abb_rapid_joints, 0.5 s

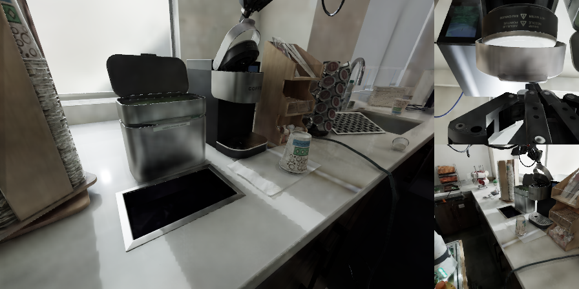R joints 0 5 7 -93 -7 136 8, 735 74 434, 61 1 -79, -2 100 -1, 0. Camera 265 487 313, 74 -53 -42, -57 -82 3
MoveAbsJ [0.0,5.0,7.2,-93.5,-6.5,136.2,7.6], vmax, fine, tool0;
g_MoveTo 0.1;

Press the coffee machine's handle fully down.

MoveAbsJ [-0.6,-4.8,7.1,-114.4,-7.1,146.3,10.5], vmax, fine, tool0;
g_MoveTo 0.0;
